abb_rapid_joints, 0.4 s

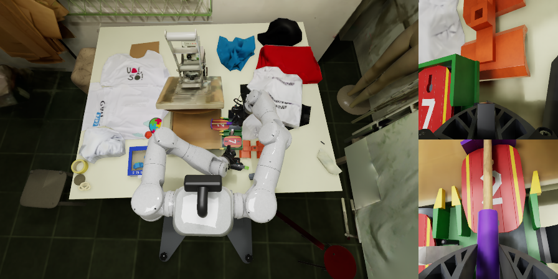R joints 3 -70 -60 -44 82 -2 68, 500 -161 138, -18 47 -86, 97 -6 -24, 19. L joints 13 -87 34 -106 -75 40 48, 316 -162 94, 52 -43 -74, -82 -1 -57, 10. Camera -15 -31 1343, 32 2 -95, 2 -100 -1
T_ROB_R: MoveAbsJ [3.2,-70.0,-60.4,-43.7,82.3,-2.2,68.5], vmax, fine, tool0;
T_ROB_R: g_MoveTo 18.8;
T_ROB_L: MoveAbsJ [13.4,-87.3,33.9,-105.5,-75.0,40.2,48.0], vmax, fine, tool0;
T_ROB_L: g_MoveTo 10.0;

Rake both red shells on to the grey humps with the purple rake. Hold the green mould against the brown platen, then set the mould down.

T_ROB_R: MoveAbsJ [3.3,-68.0,-61.2,-43.4,81.7,-3.1,69.3], vmax, fine, tool0;
T_ROB_R: g_MoveTo 0.0;
T_ROB_L: MoveAbsJ [13.6,-87.3,33.9,-105.3,-75.3,40.4,47.8], vmax, fine, tool0;
T_ROB_L: g_MoveTo 0.0;
